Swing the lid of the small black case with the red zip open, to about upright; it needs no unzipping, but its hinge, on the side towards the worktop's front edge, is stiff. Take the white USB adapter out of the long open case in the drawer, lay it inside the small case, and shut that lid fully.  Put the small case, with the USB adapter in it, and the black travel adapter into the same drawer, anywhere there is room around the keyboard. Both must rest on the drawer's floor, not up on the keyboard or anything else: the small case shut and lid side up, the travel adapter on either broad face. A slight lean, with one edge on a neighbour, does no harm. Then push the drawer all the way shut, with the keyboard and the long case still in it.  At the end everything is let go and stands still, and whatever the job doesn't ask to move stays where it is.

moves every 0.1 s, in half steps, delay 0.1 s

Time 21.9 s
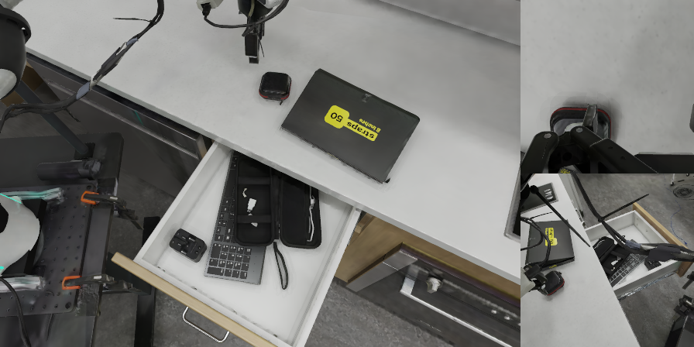C563 R501653408500600500515500599081e423553323

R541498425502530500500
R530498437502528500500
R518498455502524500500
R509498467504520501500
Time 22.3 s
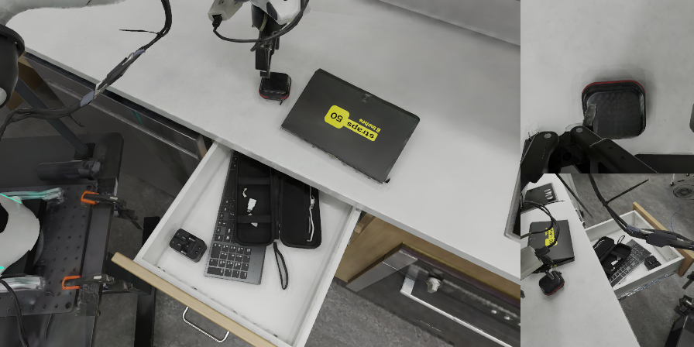C563 R507653398500600499526501597081e424552320

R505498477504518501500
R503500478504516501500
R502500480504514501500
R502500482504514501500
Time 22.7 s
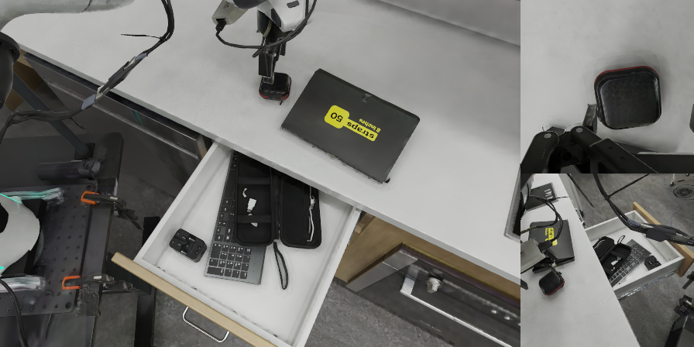C563 R510653394500600498532501595081e424552318

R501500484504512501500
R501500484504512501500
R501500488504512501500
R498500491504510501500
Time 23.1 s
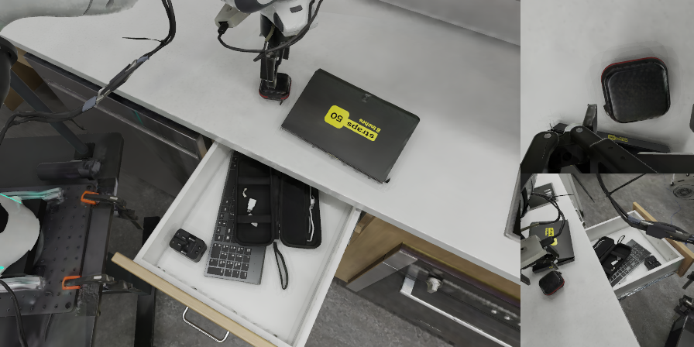C563 R511653391500600498535502594081e424552317

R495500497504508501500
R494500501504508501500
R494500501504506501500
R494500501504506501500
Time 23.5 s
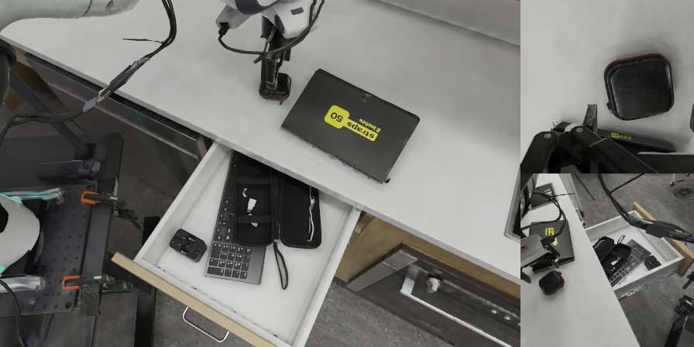C563 R512653391500600498537502593081e424552317

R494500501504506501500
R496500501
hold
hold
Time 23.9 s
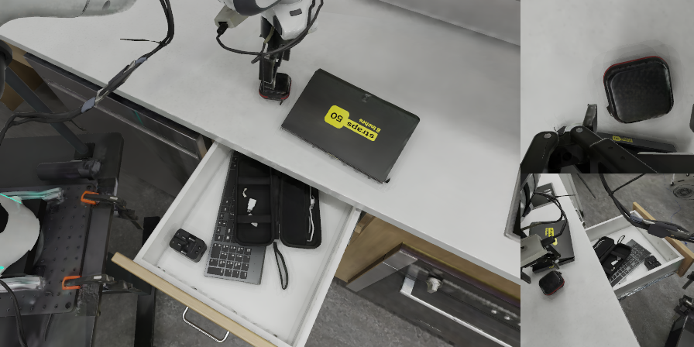C563 R511653391499600500539501592081e423551317

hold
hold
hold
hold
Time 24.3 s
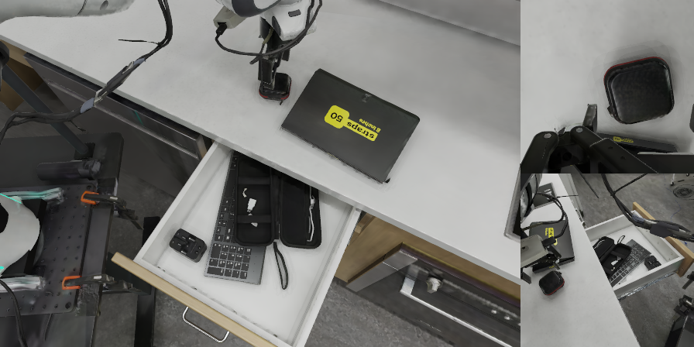C563 R511653391499600500539500592081e423551317

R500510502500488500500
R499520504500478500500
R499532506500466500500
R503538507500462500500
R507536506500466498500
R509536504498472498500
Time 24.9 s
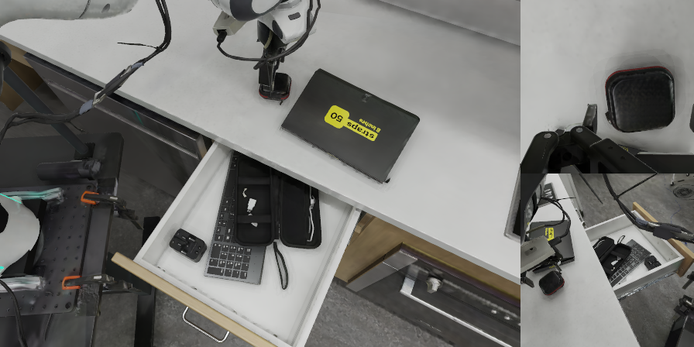C563 R509656391499600500528500596081e423551317

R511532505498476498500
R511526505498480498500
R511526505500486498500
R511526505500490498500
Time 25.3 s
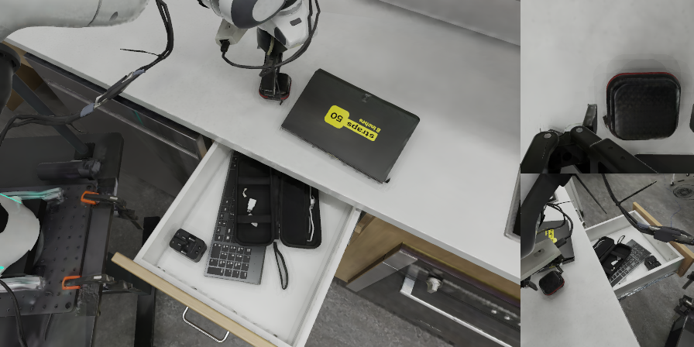C563 R509659391499600500520500598081e424553317

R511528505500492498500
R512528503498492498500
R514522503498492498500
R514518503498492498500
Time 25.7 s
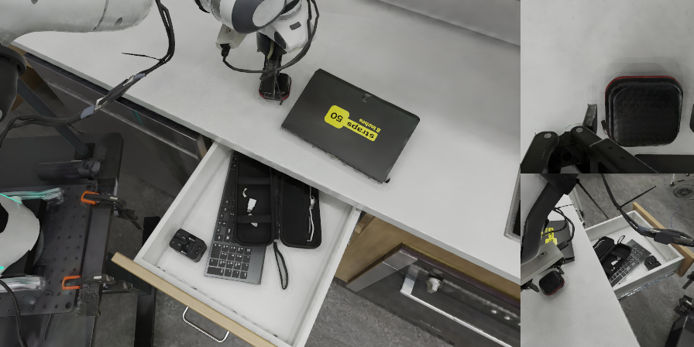C563 R509661391499600500519500598081e425553317

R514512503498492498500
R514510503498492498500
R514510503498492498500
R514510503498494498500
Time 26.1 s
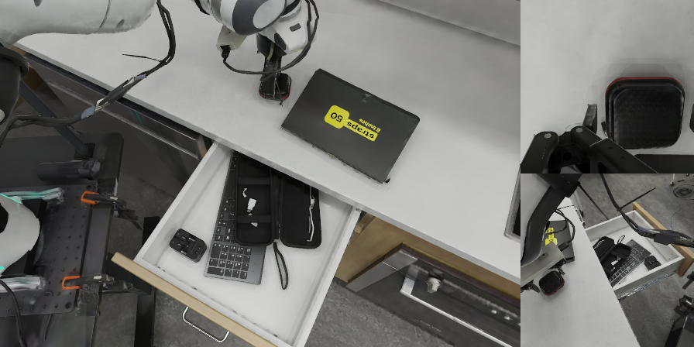C563 R509662391499600500518500598081e425554317

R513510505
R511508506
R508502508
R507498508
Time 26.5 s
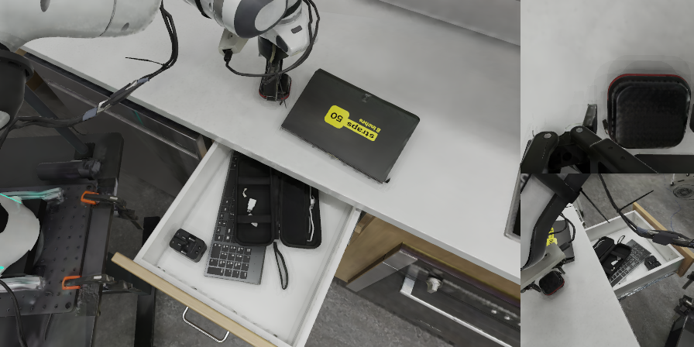C563 R510664391500600499516501599081e426555317

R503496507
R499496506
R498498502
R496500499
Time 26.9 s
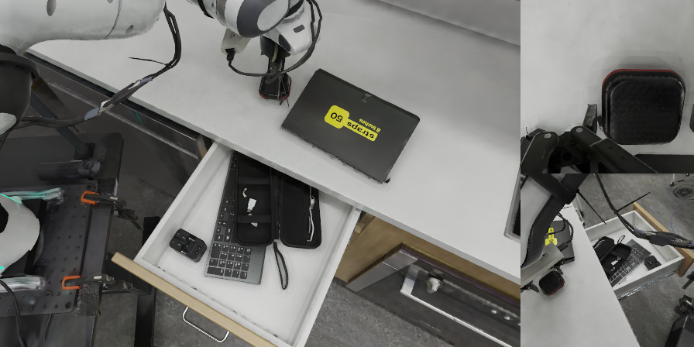C563 R511663392500600500516500599081e427556317

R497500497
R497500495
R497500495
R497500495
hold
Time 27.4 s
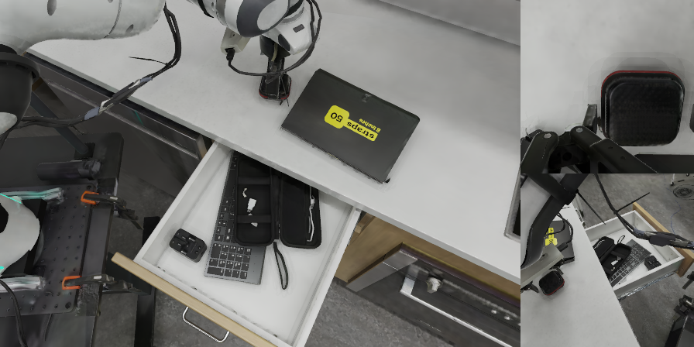C563 R511663392500600500515500599081e427556317

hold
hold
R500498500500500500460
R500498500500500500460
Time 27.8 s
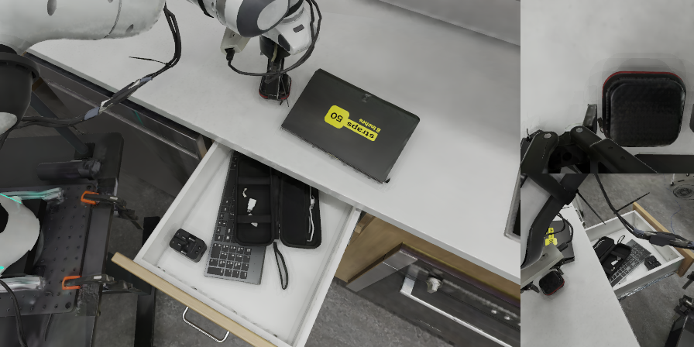C563 R510664392500600500515500599080e427556317

R500498500500500500460
R500498500500500500460
R498500500500500500460
R500500500500500500460
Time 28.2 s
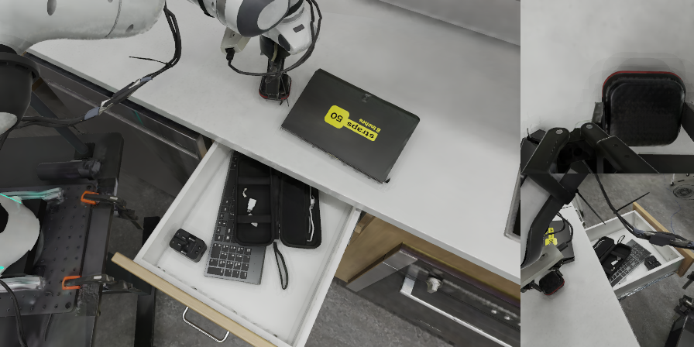C563 R511663392500600500515500599069e427556317

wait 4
R494474490
R488450481
R471450457504506499490
R451456434507512497490
R436472420509514498490
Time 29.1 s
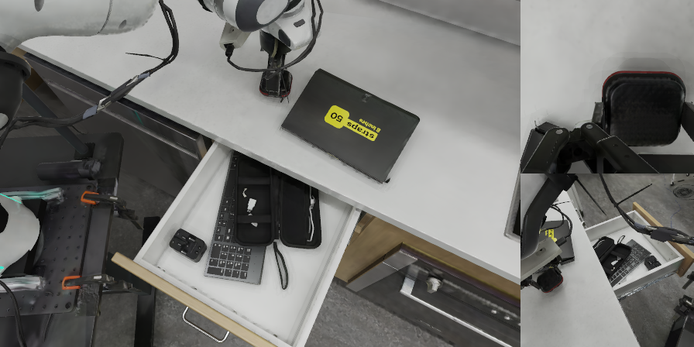C563 R510658389500600501517499599069e424552314

R425488412509516498490
R418496408509518496490
R414498407509520496490
R431498430507514495490
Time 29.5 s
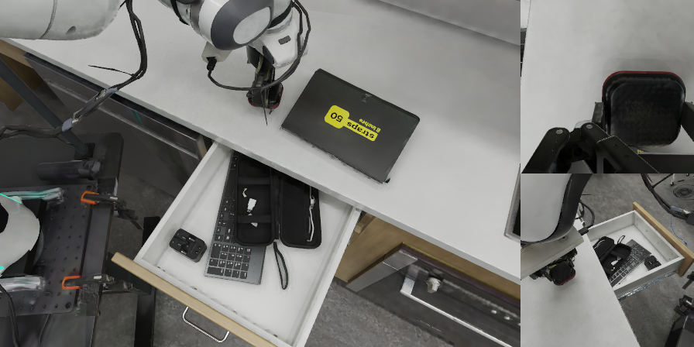C563 R504657380500600505523495597069e418544307

R431496430507514495490
R432494428508516493490
R426494418510516494490
R442494430506512493490
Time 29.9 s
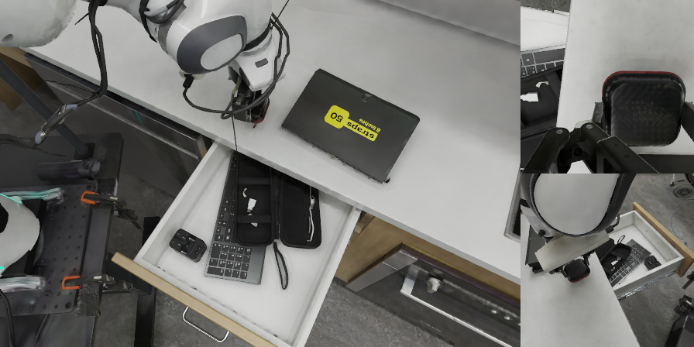C563 R496657371501600509530491595069e409537303

R441494424506514493490
R439496423506514493490
R433496414508516493490
R448496427504512493490
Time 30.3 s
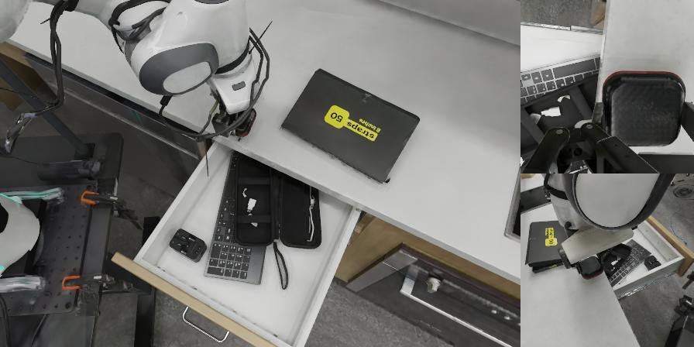C563 R488657362502599514536487592069e400531302

R450498421502514490490
R448500421502516490490
R446502419502516490490
R459518424498514489490
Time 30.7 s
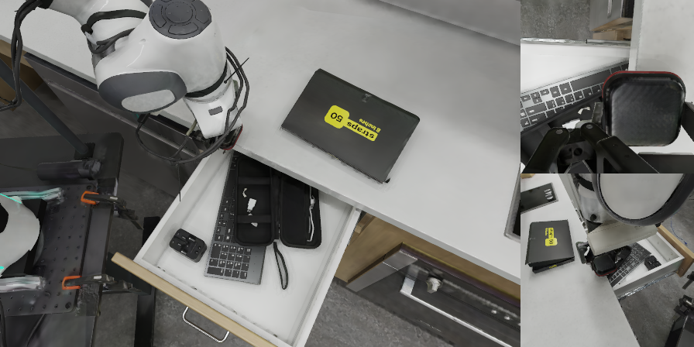C563 R480658353503598519542481589069e390526305

R473530437494510489490
R483536455494508490490
R490530469498506491490
R499528477499506494490
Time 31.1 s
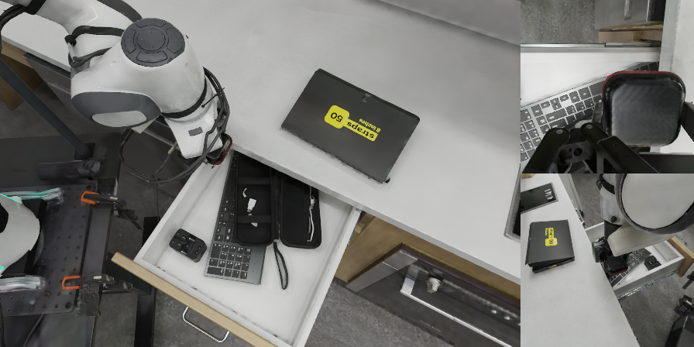C563 R476661348505598518544482588069e386525308

R506526481499506494490
R508526483499506494490
R509526488501506496490
R508526492501506496490
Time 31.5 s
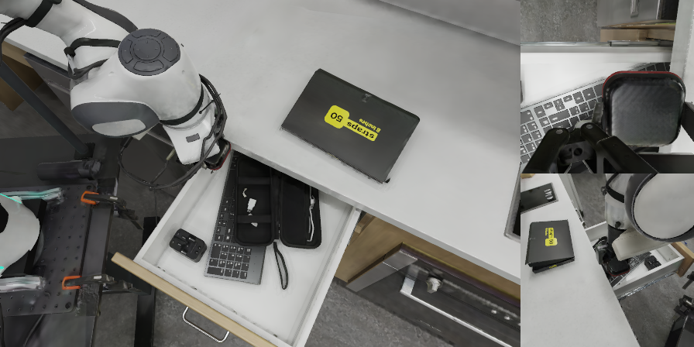C563 R475664347507598517544482588069e388525306

R508526493501506496490
R507524495501506496490
R507518495501506496490
R507510495501506496490
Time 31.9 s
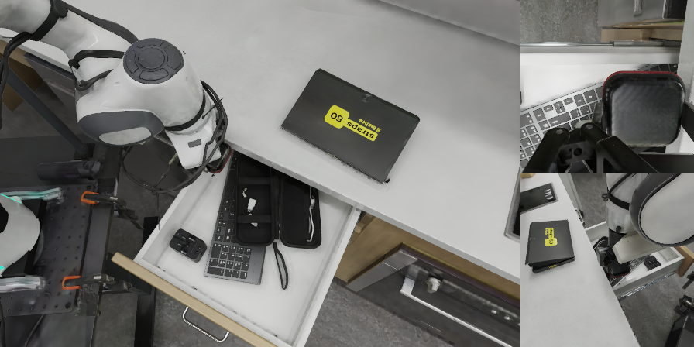C563 R475668346506598517544482588069e391526303

R508506493501506494490
R510502494501504494490
R508502492499504494490
R508502492499504496490
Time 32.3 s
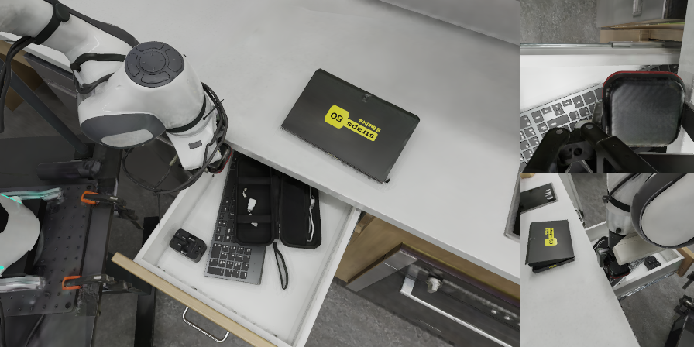C563 R476668347507598517544481588069e392527302

R504504493
R501502494
hold
hold
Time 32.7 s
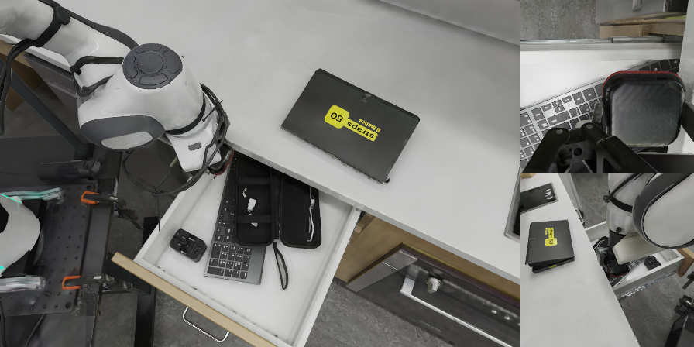C563 R476669346508598517545481587069e392527302

hold
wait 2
R505500507
R509500516
R513498525
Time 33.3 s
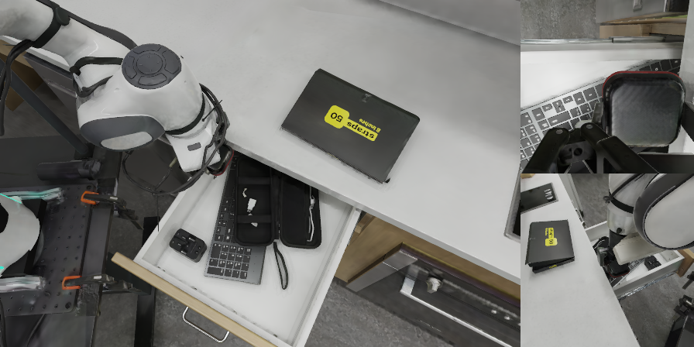C563 R476669346509598516545481587069e392527303

R517498532
R523498534
R525498534
R521494525
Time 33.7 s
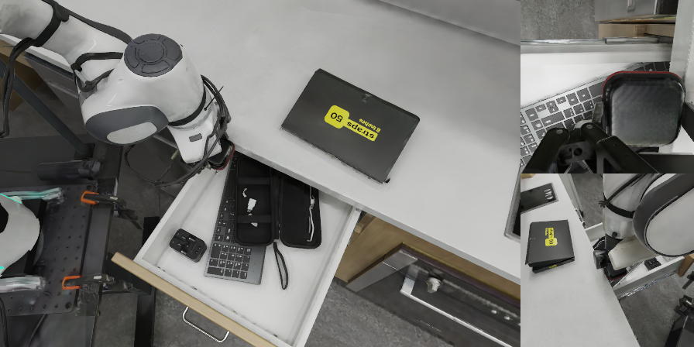C563 R477669349509598515545482588069e393527303

R519486525
R517476524
R517470524
R517462526
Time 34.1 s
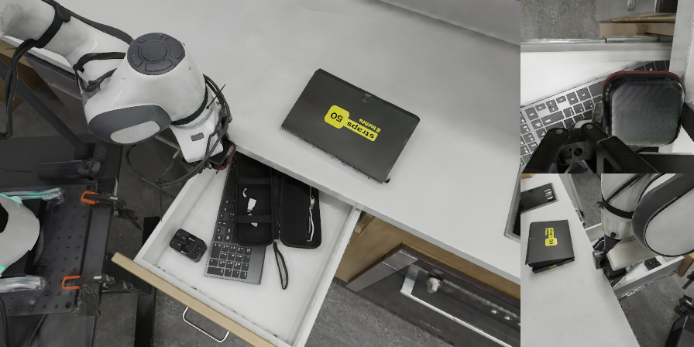C563 R477669349509599514545483588069e393527304

R517454526506500501490
R518448529506500499490
R520444531506498499490
R521442535506498499490
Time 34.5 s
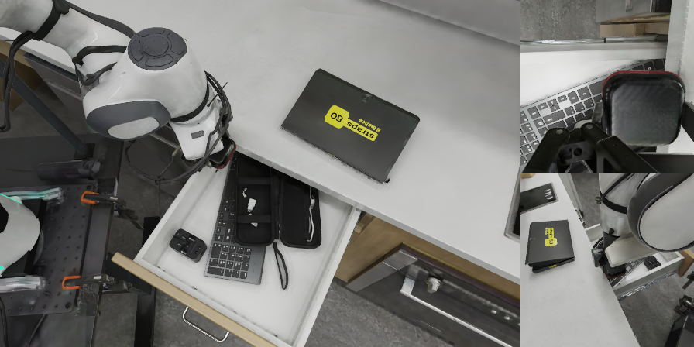C563 R478666349508599515547483587069e392527304

R520440539506498499490
R522440542509498496490
R523438546513496495490
R526438549516496493490
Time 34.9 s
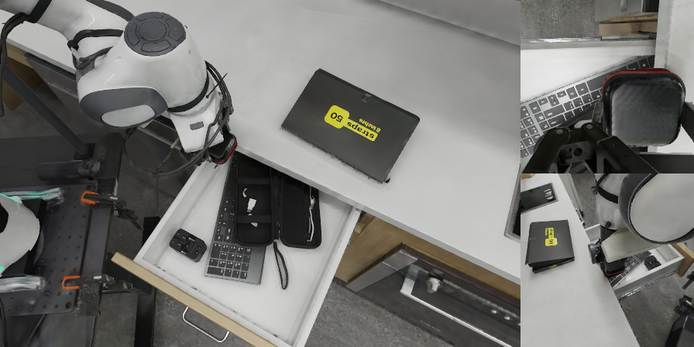C563 R479660350509598515547483587069e387525308

R527440553518496492490
R528444559520496492490
R529446564520496492490
R530454568522496493490
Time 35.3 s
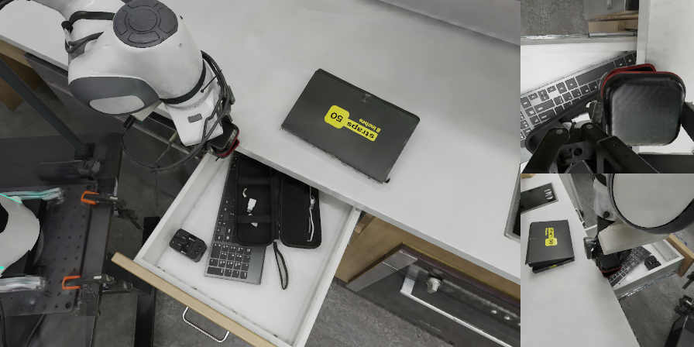C563 R480655352512598519546478586069e383524311

R529460572522496493490
R528470576519496496490
R528480576517496498490
R526490575516496501490
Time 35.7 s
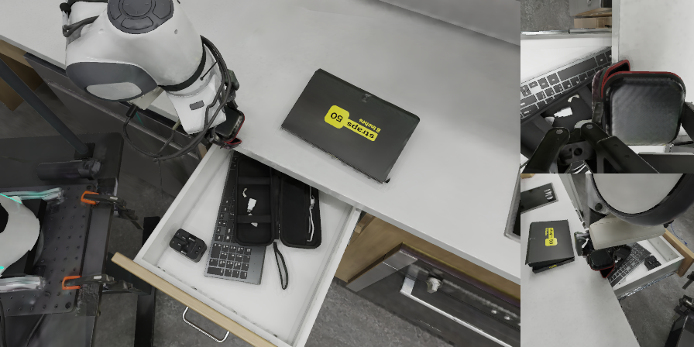C563 R484650357516596523545472585069e381523312

R525498573514498503490
R519484564514498503490
R513470552516498503490
R509472535521498498490
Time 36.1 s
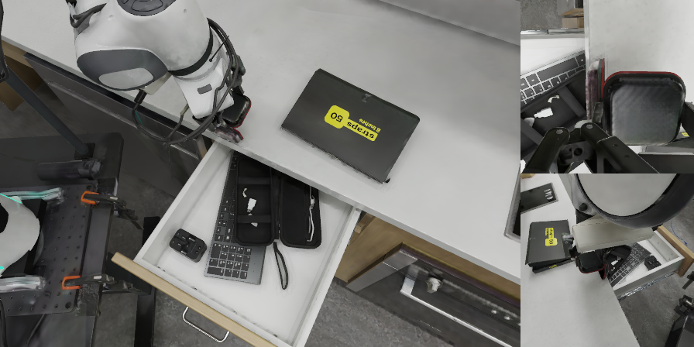C563 R487648364517595526544469584069e384524311

R507472524524498495490
R504478509534496487490
R500482498539496480490
R496490491544496475490
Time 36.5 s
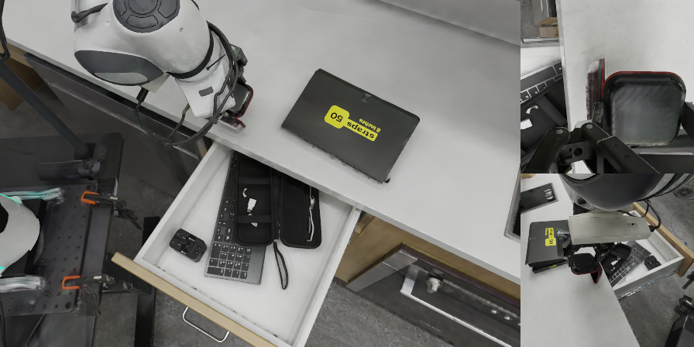C563 R488645368519590538544457579069e383524311

R493494486545498471490
R493496486546498467490
R494496490548496468490
R495496493550496466490
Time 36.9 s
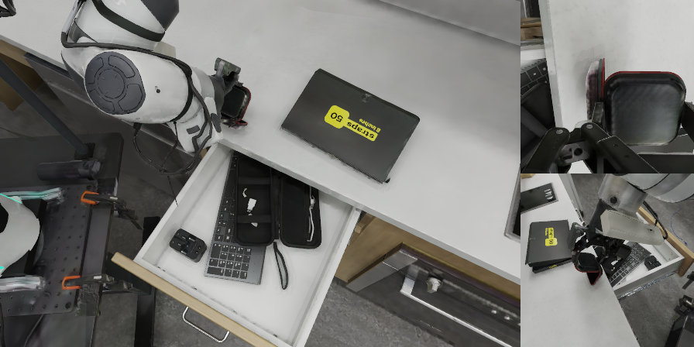C563 R487645366529577557538436566069e381524312

R502494492552496466490
R506496493552498466490
R507498495554498467490
R509502496556498467490
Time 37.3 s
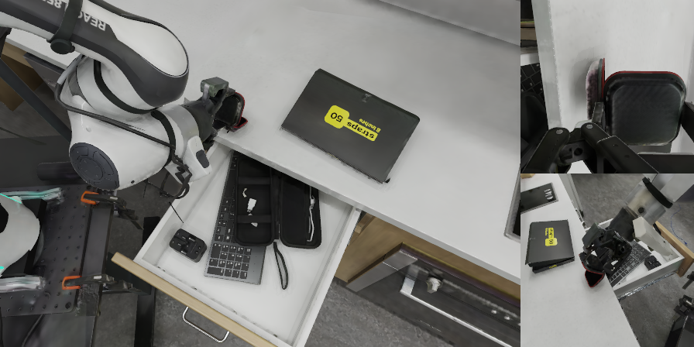C563 R484647364538557573528418550069e384524308

R511504496557500465490
R513506495559502466490
R516508493556506467490
R519504496547506473490
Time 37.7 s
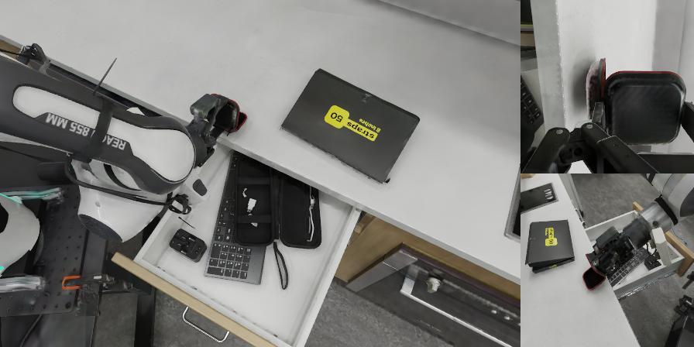C563 R482650362541530586514405526069e395530292

R521500496538508478490
R523494499529506480490
R526492502520504482490
R526492502514502485490
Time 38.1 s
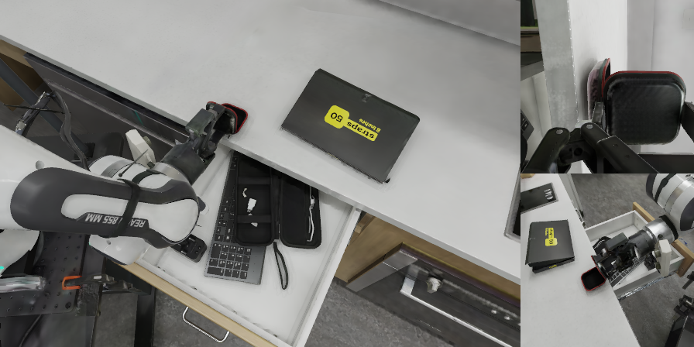C563 R481653362545516588510401513069e403537280

R528494502509502488490
R526496502506502489490
R524494501504502491490
R522494501504502491490
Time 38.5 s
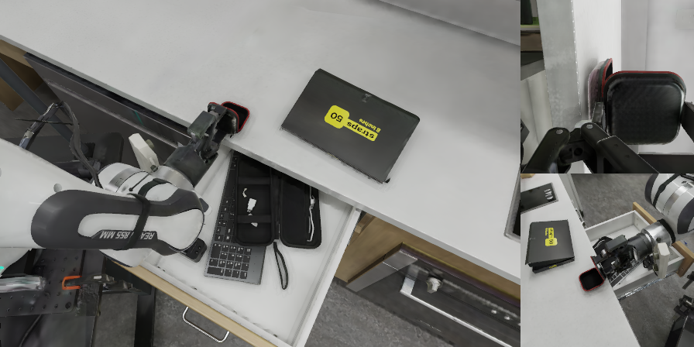C563 R482654363545512589508401509069e406541276

R521494498504502491490
R519494498504504493490
R519494498504504493490
R519494498502504492490
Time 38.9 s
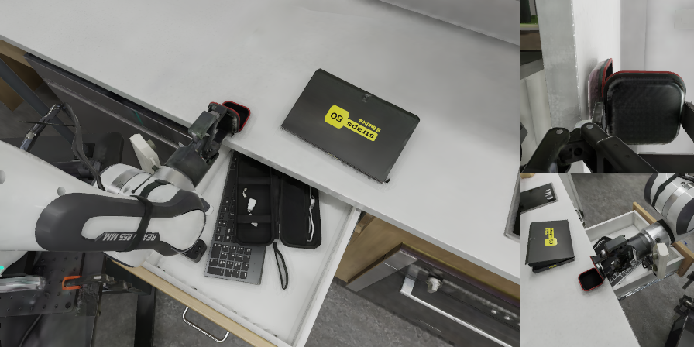C563 R483654363545511589507401509069e406542275

R519494498502504492490
R515494497503502495490
R511494498
R506494501
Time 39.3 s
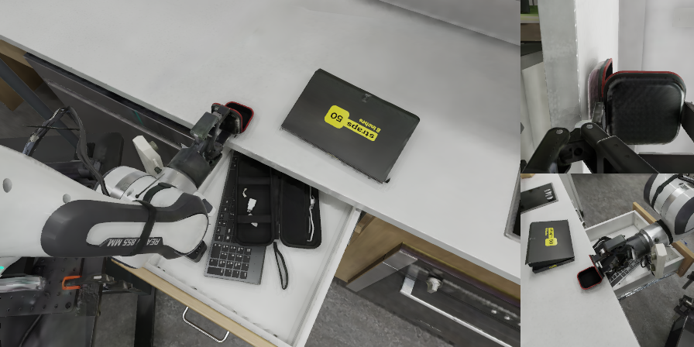C563 R485654362546510588504400508069e407543274

R502494502
R499492504
R500494502
R500494502
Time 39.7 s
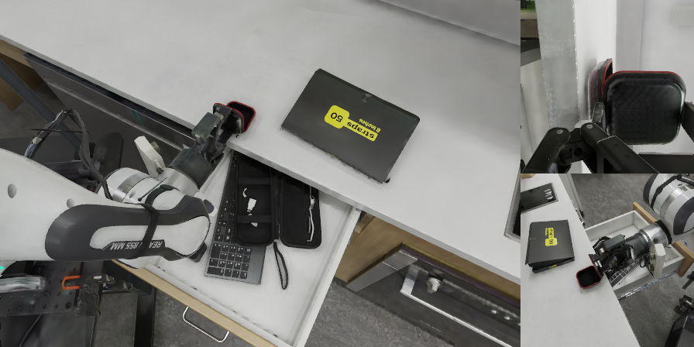C563 R485654362546508588504400507069e408544274

R498496500
R498496500
hold
hold
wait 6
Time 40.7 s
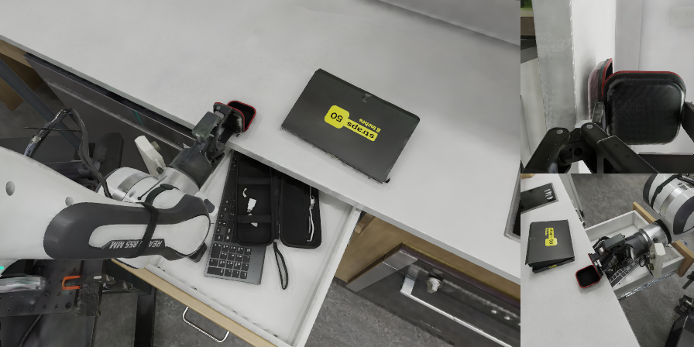C563 R486653362546508588503400508069e408543274

R496500501
R496500501
hold
hold
hold
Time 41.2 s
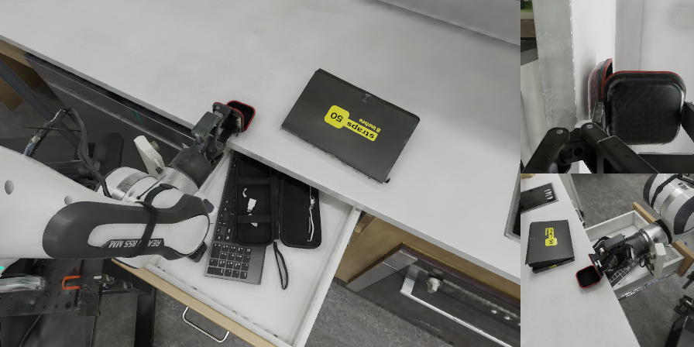C563 R485653362546508588504400507069e408543274

hold
hold
R500500500500502500514
R500500500500502500508
R500500500500502500508
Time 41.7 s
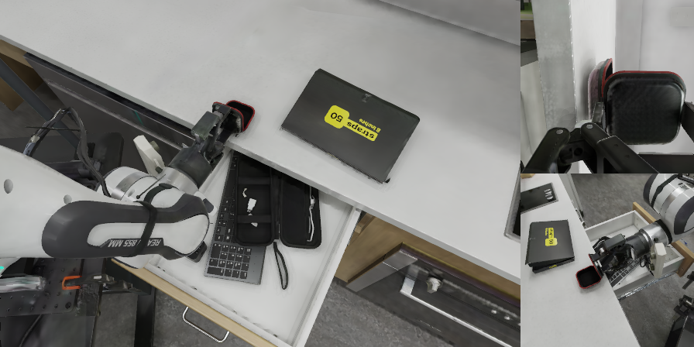C563 R485653363546508588504400507071e407543274

hold
hold
hold
hold
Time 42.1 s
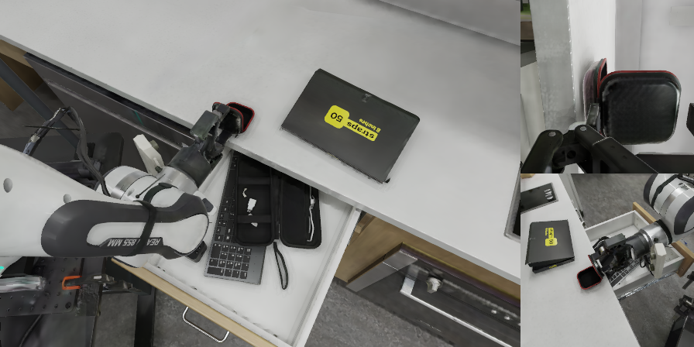C563 R485653363546508588504400507077e407543274

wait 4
R491498477
R479496456
R474498441496500501500
R471502436491498504500
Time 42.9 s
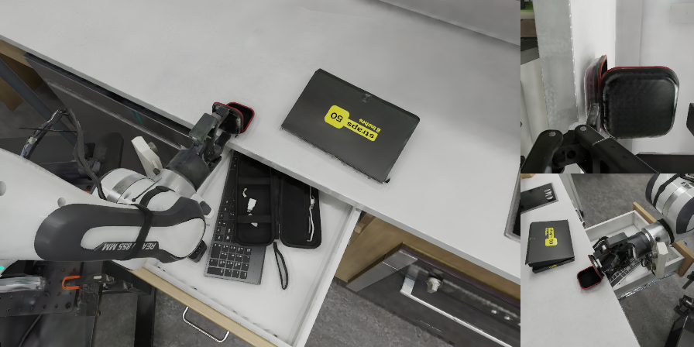C563 R484653360548509587505400507077e406542274

R479508444481498512500
R487512454471498522500
R496520460461498528500
R501522466456498533500
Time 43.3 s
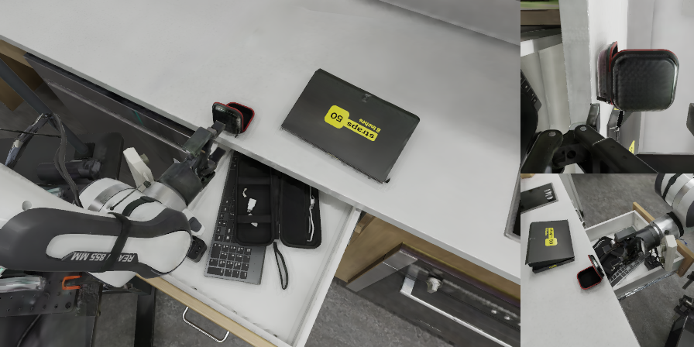C563 R483655350549521585511402517077e400536279

R505522468452498534500
R506522471452498534500
R509520469452500534500
R516520465452502532500
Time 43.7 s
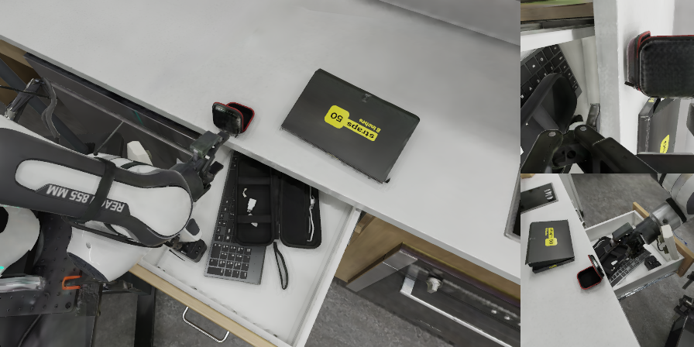C563 R483659346545544578525410536077e395530289

R522518464454502533500
R524518464454504531500
R528520465456504531500
R530520466457506529500
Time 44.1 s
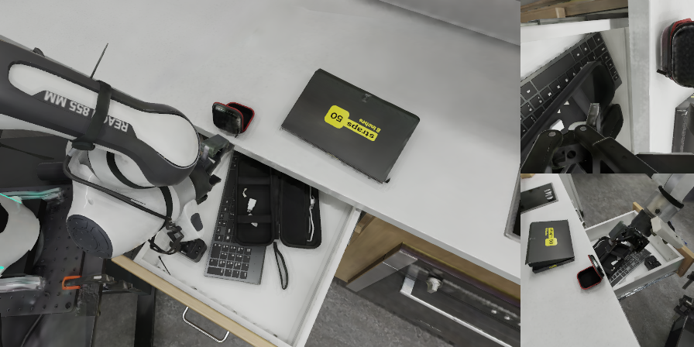C563 R483663340536568564540427555077e391527297

R532520466457506529500
R534522466457506527500
R536522465457508527500
R536524465457508527500
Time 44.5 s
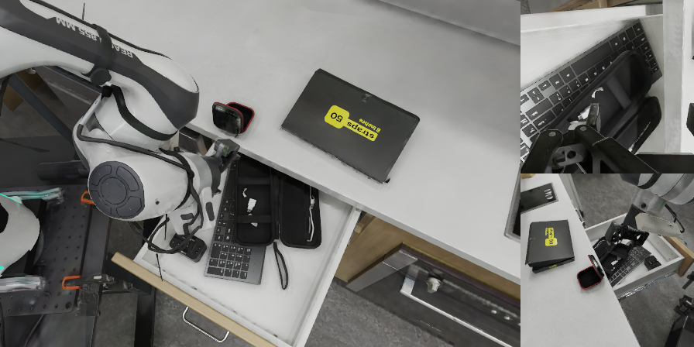C563 R485666334524586545551449570077e392527300

R536524467462514524463
R535524469466518523463
R531524478479530520466
R528524486492540519474
